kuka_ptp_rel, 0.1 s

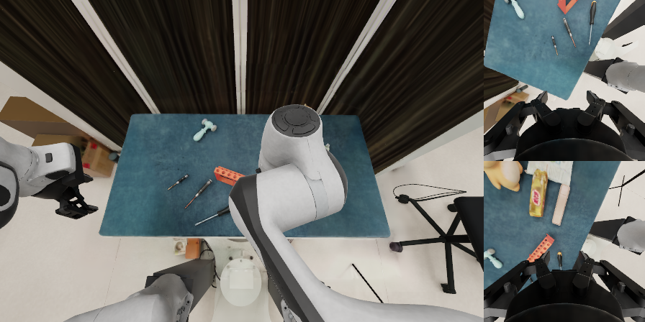R joints 14 -26 10 -148 5 120 43, 351 -85 269, -2 -2 -100, -92 -40 3, 63. L joints 18 -41 10 -152 6 111 40, 290 411 310, 0 -2 -100, -88 -48 1, 85. Camera 188 -11 830, 39 2 -92, 5 -100 0

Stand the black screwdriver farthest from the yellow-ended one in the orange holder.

R: PTP_REL {A1 0.60, A2 1.75, A3 0.78, A4 1.17, A5 -0.07, A6 0.58, A7 -0.35}
R: GRIP(58.3)
L: PTP_REL {A1 1.30, A2 -0.05, A3 0.75, A4 0.21, A5 0.61, A6 -0.26, A7 -0.48}
